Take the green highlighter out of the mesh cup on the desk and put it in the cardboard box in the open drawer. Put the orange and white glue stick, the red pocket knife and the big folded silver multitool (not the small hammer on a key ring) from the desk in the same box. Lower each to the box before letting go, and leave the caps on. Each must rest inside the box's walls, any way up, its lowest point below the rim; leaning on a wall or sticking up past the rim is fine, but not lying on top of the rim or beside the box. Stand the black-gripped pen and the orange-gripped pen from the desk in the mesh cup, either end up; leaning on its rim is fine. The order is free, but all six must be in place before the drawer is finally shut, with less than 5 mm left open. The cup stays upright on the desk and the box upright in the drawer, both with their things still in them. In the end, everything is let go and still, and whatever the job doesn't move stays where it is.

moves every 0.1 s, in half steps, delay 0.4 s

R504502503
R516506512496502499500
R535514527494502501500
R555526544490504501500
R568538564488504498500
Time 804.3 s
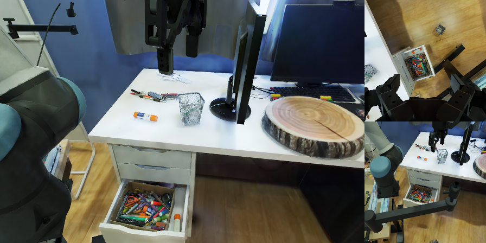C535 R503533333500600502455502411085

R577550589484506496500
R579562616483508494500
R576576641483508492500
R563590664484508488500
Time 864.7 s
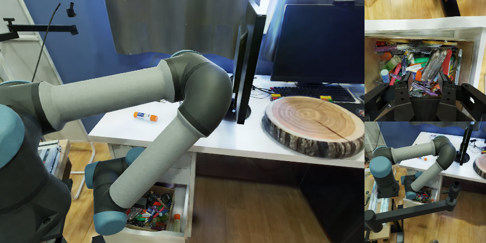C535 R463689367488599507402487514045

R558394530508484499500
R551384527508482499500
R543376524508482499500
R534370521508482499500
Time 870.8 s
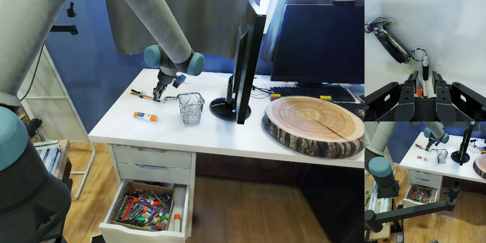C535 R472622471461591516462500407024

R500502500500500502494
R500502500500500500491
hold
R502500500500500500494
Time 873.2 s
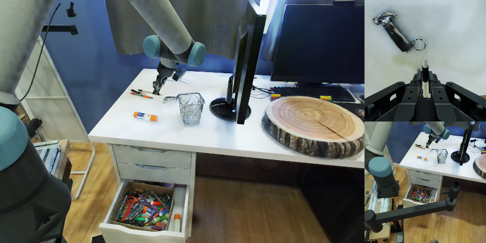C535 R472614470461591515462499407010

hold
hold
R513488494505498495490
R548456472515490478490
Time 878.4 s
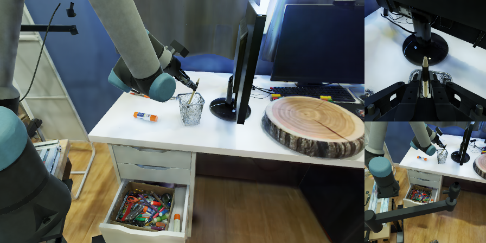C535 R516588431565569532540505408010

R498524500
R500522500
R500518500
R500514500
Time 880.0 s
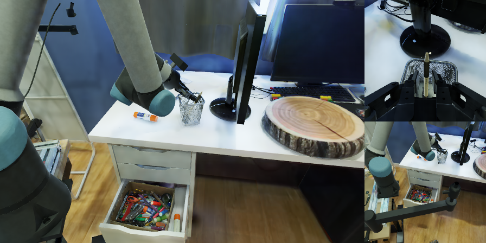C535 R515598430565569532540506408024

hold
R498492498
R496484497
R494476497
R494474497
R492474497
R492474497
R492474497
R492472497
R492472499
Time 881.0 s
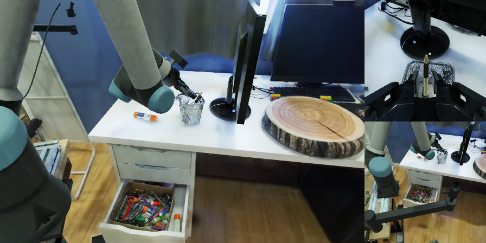C535 R515595430564569532540506408024

R492472499
R492474499
R492474497
R494482499
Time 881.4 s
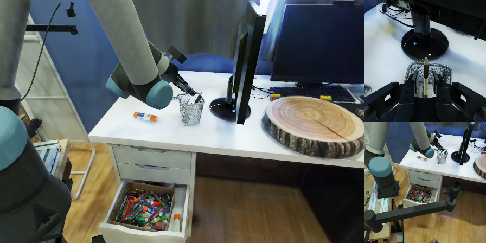C535 R513591429564569532540506408024

R496488499
R498496500
R498496500
R498496500
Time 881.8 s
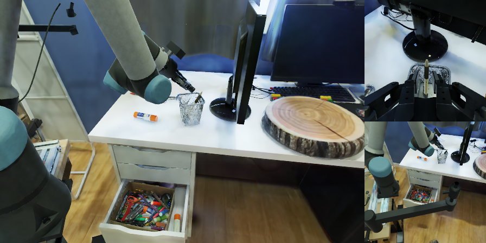C535 R513587429564569532540506408024

R498496500
hold
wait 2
R497500504501500504500
R492502513506504515500
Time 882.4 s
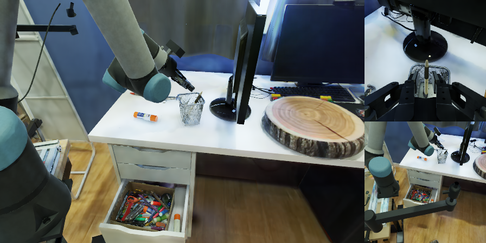C535 R512587429565569532540506408024

R483504524514510532500
R474502531520518547500
R466496530523524556500
R460488527520528559500
R457482520519528555500
R462480515514526546500
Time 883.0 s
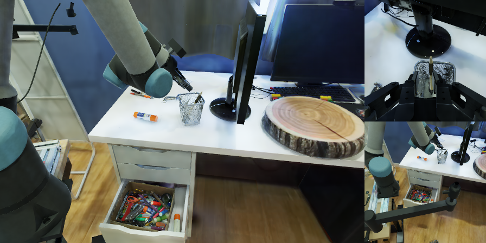C535 R510587431557575534535515408024

R475484509508518531500
R491490505504508515500
R500494502
R504498501
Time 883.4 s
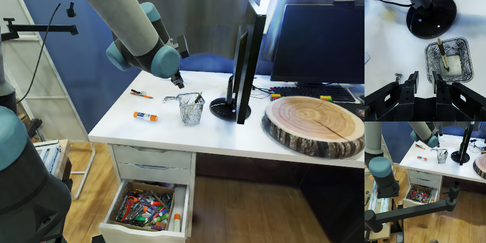C535 R502586435533587536510535407024

hold
hold
hold
hold
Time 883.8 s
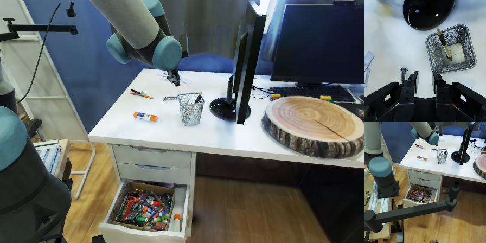C535 R500585436526589537502538407024

R496506514499502506500
R477526547499504520500
R451552590497508540500
R420578626494512556500
R394594645489518567500
R369600646480522572500
R359596632474524571500
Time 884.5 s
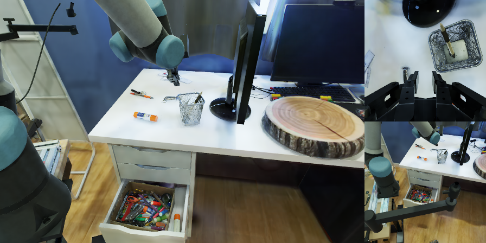C535 R498587441521591536497537407024

R362584610471522563500
R382568581473520549500
R421546550480512532500
R461522519488506515500
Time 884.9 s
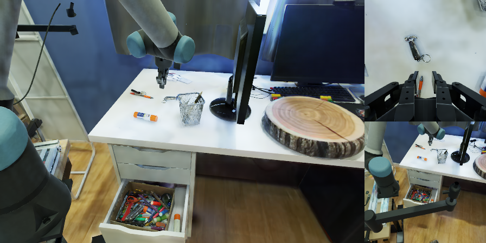C535 R479602466486595528474524407024

R489508505
R496504497
R498502500
R496504499
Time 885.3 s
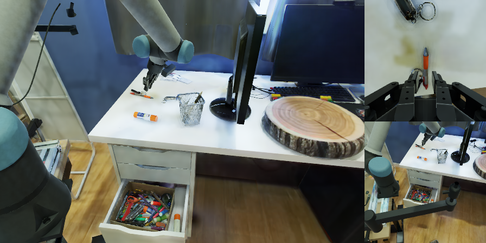C535 R460613480462591518460501408024

R496504499
R498504500
hold
hold
R500510498500498500500
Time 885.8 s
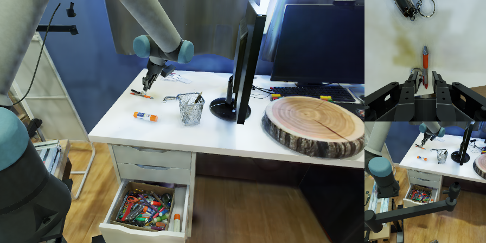C535 R459613480461591517460500408024

R502518498500496500500
R502528498
R502532498500496500500
R502534498
R502522500
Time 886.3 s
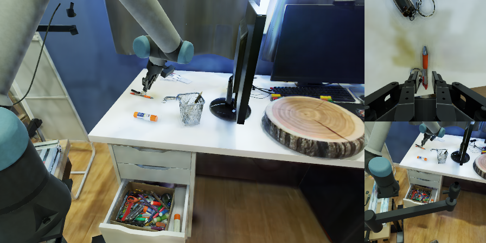C535 R459614480461591516460499408024

R504516501
R504514501
R502514500
R502512500
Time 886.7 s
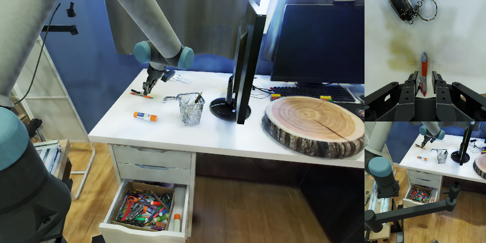C535 R459620479460591515462499407024

R502508500
R502508500
hold
hold
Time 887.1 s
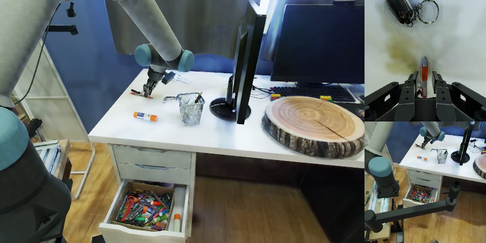C535 R460622480460591515462499407024

R502500500502500498495
R502500500502500498495
R502500500500500500492
hold
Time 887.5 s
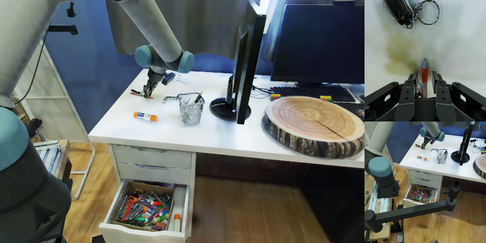C535 R460623480460591515462499407024

R500498500500500500493
R500498500
R500498500500500500490
R500496500500500500493
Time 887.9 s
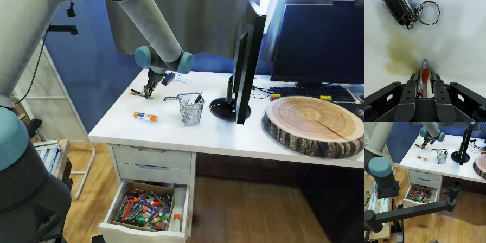C535 R460623480461591516462500407017

R500496500500500500488
R500496500500500500490
R500496500500500500490
R500496500500500500490
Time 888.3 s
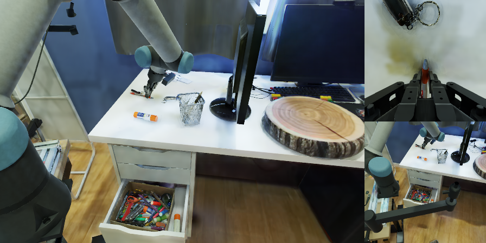C535 R460623480461591516462500407011

R500488500
R500478500
R500470500
R500466500
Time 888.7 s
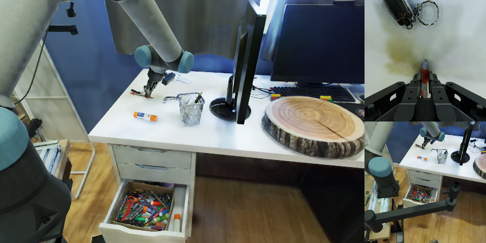C535 R460623479461591515462499407010

R500466502
R502464502
R502468502
R500478500
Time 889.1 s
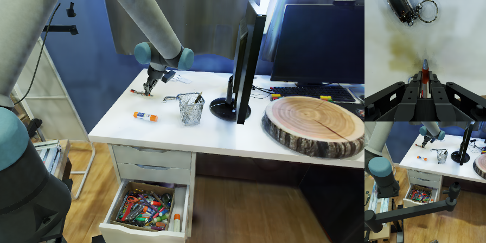C535 R460619479461591515462499407010

R500490500
hold
hold
hold
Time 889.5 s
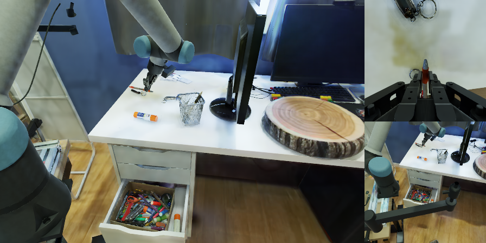C535 R460614480461591515462499407010

R515488492503498492490
R559454466509490475490
R617408427515482452490
R665366385513474431490
R686340352509474416490
R679330327502476413490
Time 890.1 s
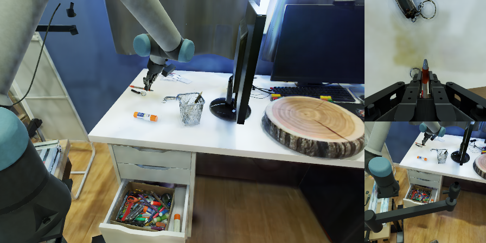C535 R461612479463592516463502407010

R652336321495482419490
R613364340489488434490
R567410390490494456490
R529460447494498481490
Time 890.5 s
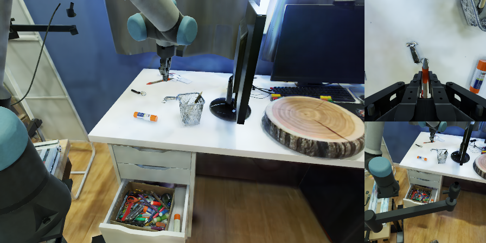C535 R490588458501598520482520404010

R506492487
hold
hold
hold
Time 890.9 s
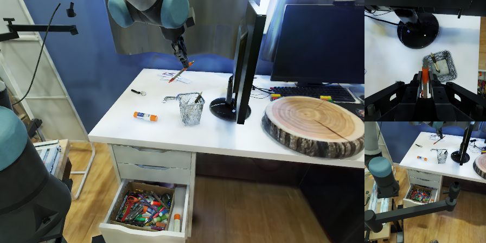C535 R508566432536592517497519402010

hold
R506506499497498494490
R521512497489494478490
R536516491479490461490
R542514486473488448490
R537508481471490446490
R525502481473494450490
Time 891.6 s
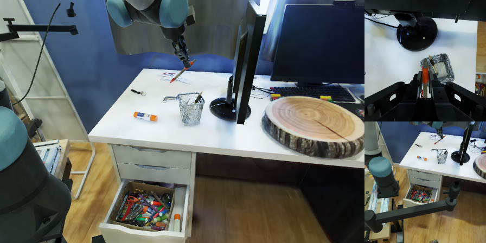C535 R510565431539591516499518402010

R510500485480498467490
R503502492490500485490
R498504498
R498506502
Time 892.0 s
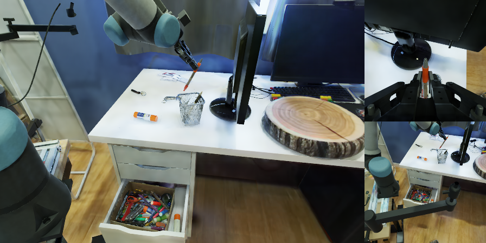C535 R517566429565576506508501400010

R498506502
R500506500
R500504500
hold
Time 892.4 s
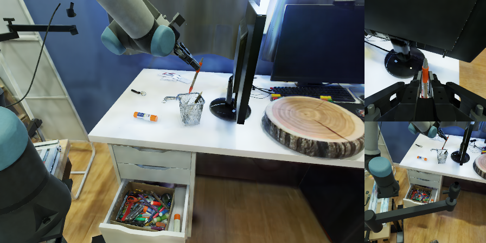C535 R518566427573569502508494400010

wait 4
R500510500
R498520500
R498528500
R498530500
R498534500
R498534500
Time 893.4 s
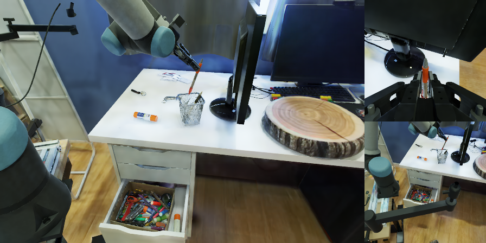C535 R517567427572569501508494400010

R498534500
R498534500
R498534500
R498530498
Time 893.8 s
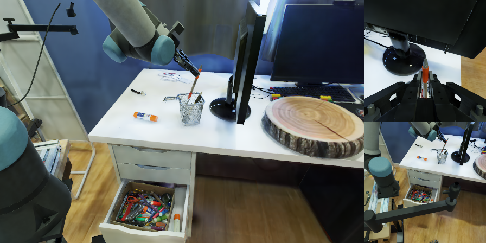C535 R517573427572569501508494400010

R498530498
R498532498
R498536500
R498534500
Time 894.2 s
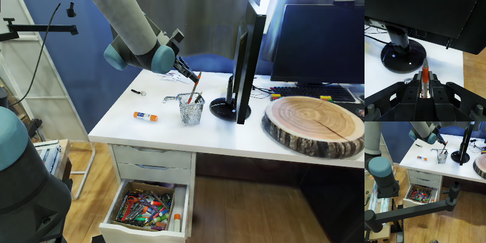C535 R517579427572569501508494400010

R498534500
R498534500
R496534499
R496530497
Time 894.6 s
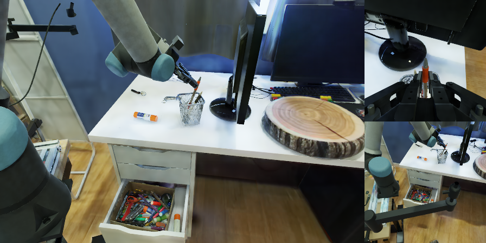C535 R517585427572569501508494400010

R496528497
R498526500
R498524500
R500520500
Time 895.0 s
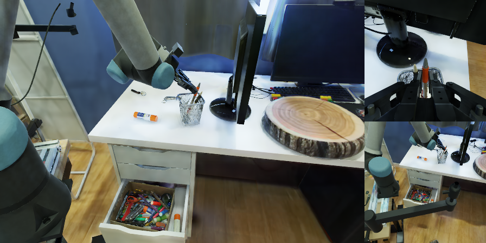C535 R517591427572569501508494400010

R500516500
R500514500
R500510500
R500508500
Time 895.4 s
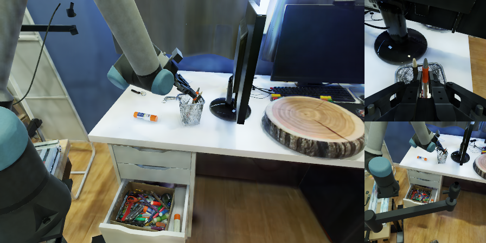C535 R516595427572569501508494400010

R500504500500500500514
R500502500500500500514
R500500500500500500514
hold
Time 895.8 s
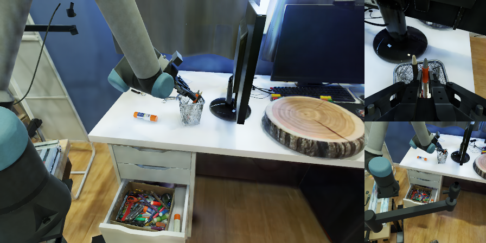C535 R516597427572569501508494400010

hold
hold
hold
hold
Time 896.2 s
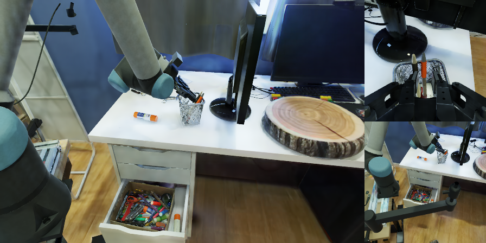C535 R516598427572569501508494400024

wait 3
R498490500
R496482499
R494476499
R492476499
R492476499
R492476499
R492474501500500500508
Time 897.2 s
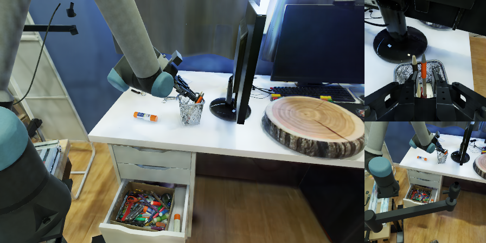C535 R516596427572569501508494400024

R492474501500500500508
R492474499502500500513
R492474499502500500506
R492474499500500500512
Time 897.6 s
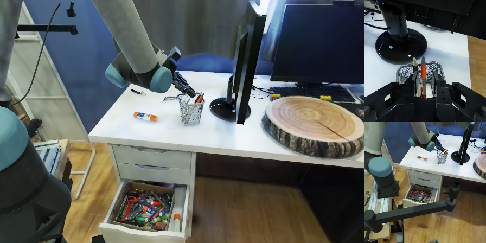C535 R515593427572569501508494400024

R492474499500500500507
R496482499500500500506
R498490500
hold
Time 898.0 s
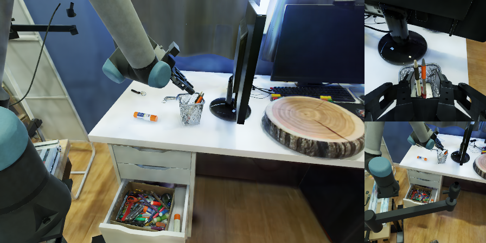C535 R513589427572569502508494400038

hold
hold
hold
hold
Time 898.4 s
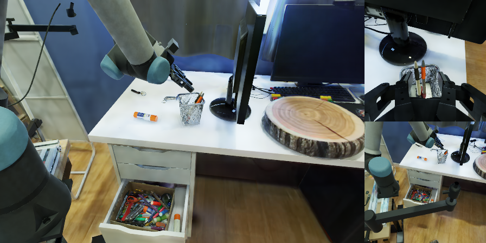C535 R513586427572569502508494400044

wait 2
R490502501503500506500
R465510503511504522500
R431516505523510541500
R403518501527516554500
R398514494525520554500
R422508491517516539500
R462502495507510519500
R490500497501502504500
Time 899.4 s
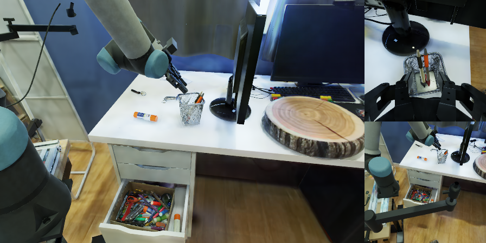C535 R505588428560580506505504400044

hold
hold
hold
hold
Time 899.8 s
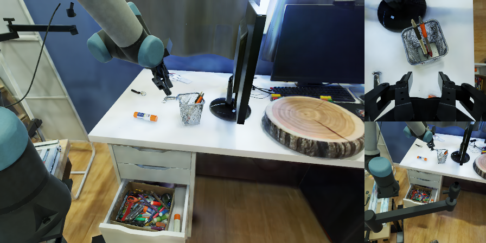C535 R492589427542590510494513401044

R487516506501502508500
R449552517500508528500
R401594527497516550500
R365612528491522563500
R362602520488524561500
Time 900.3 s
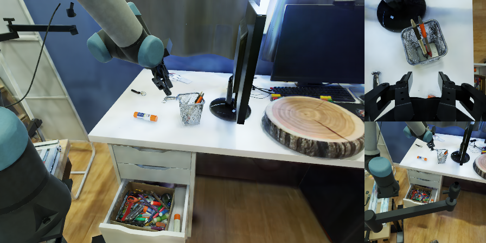C535 R492590427542590509494513401044

R398568510490520545500
R449534503493512521500
R486510502497504506500
R498504502
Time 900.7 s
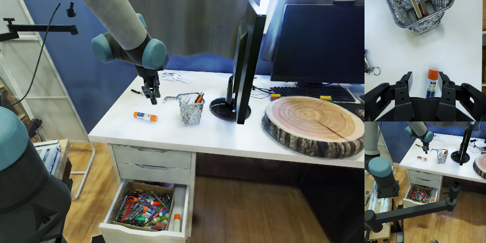C535 R475604431514599504482507402044

R500504500
R500504500
hold
hold
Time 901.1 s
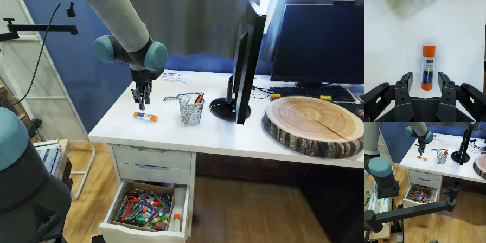C535 R465610432501600500474500403044

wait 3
R499510496500504500500
R495518493500506500500
R495526491500508500500
R495526493500506500500
R499530496
R498532498
